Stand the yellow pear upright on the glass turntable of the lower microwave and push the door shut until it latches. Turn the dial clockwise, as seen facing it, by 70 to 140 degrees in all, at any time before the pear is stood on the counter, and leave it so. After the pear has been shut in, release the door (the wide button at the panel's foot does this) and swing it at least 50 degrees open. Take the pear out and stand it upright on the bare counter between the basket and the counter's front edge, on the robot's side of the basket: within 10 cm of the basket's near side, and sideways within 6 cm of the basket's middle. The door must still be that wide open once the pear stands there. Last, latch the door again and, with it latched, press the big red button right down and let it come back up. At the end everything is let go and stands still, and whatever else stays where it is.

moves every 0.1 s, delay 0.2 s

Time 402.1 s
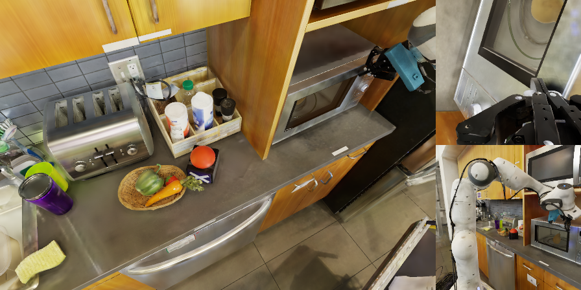C554 R628631426464582544436444552000e644545285

R524510483505502502540
R521508486505502501540
R522512488510501503535
R521516494516501505526
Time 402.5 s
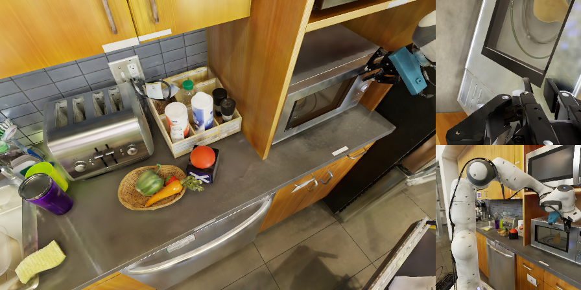C554 R631633424462580546438441552025e645544284

R523523496520501507517
R527529497521501507508
R529531499522502506500
R529532503522502506500
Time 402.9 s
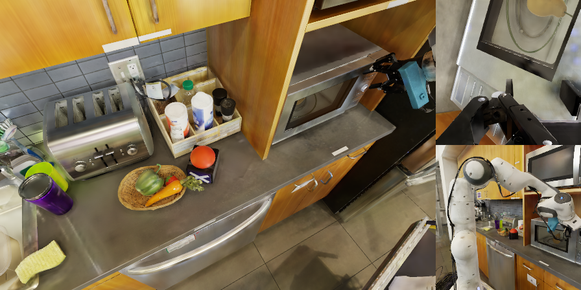C554 R635635423454567558445427541056e646544282

R526532506522502507500
R526533509523502508500
R526533512523504508500
R526535514523505507500
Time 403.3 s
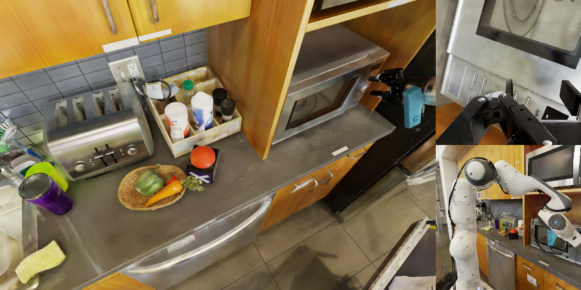C554 R641642423449545573455413522056e648545286

R524536515522506507500
R522537516522507507500
R516531512514505505500
R511529514510504503500
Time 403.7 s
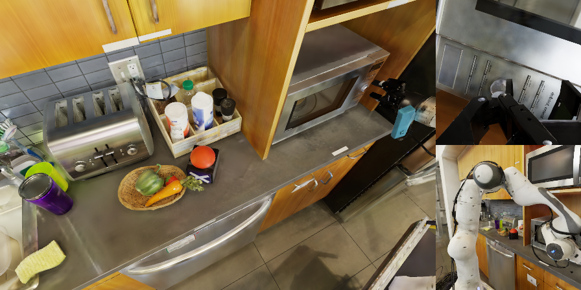C554 R647647428449518584466406500056e651550296

R506523517507503503500
R503518521507502503500
R502517517504501502500
R500518516
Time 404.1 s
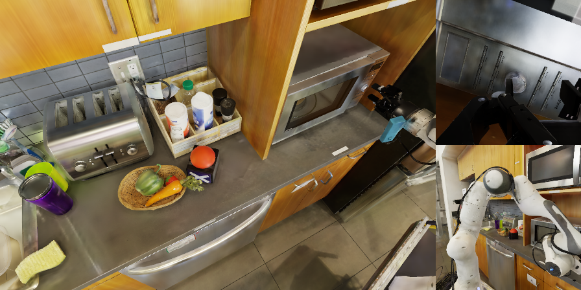C554 R650652431453503588472405489056e653555305

R499517514
R498514514
R498514513
R498515513
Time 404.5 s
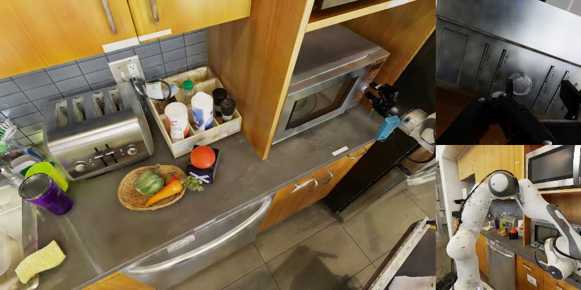C554 R649653435454499589473405485056e653558309

R497516512498500499500
R497517511
R496517511
R496516510
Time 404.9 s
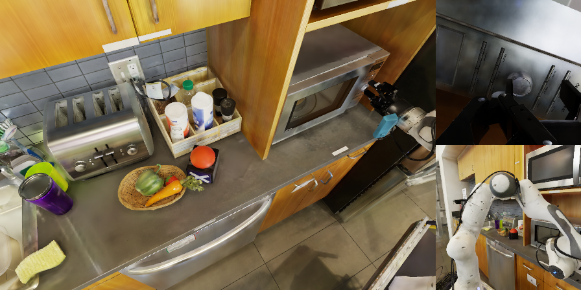C554 R649653437454498589473405484056e653559310

R495516510
R495516510
R495516510
R495516510
R495516510
R495516510
R499517501498499500506
R502517495498499500506
R504517491
R505518491
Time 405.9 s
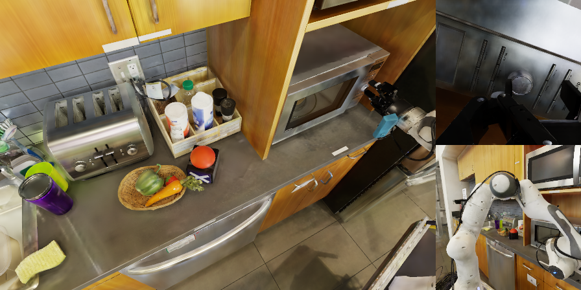C554 R649653437454498589473405484060e653559310

R504519491
R500518495497499499500
R497516499497498499500
R494514502497498499500
